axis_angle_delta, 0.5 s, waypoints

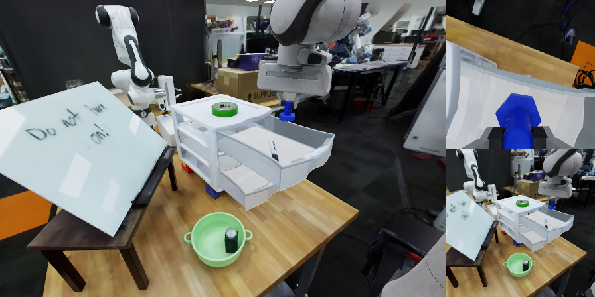R 449 -79 363, 0 0 -100, -93 -36 0, 21. Camera 74 387 536, 74 -45 -50, -54 -84 -3

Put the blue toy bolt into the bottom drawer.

position: -0.2 -0.2 0.7; rotation: 0.65 0.49 0.58 0.4; gripper: 0.0
